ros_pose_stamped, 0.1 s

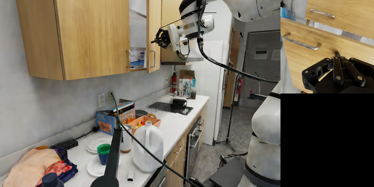R 637 2 689, 91 35 -21, 8 34 94, 0. Camera -110 639 586, 79 -57 -23, -58 -81 0
pose: {position: {x: 0.6367, y: 0.0020, z: 0.6887}, orientation: {x: 0.341, y: 0.699, z: 0.462, w: 0.427}}
gripper: {position: 0.0000}

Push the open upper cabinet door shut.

pose: {position: {x: 0.6919, y: 0.0241, z: 0.6777}, orientation: {x: 0.353, y: 0.692, z: 0.469, w: 0.419}}
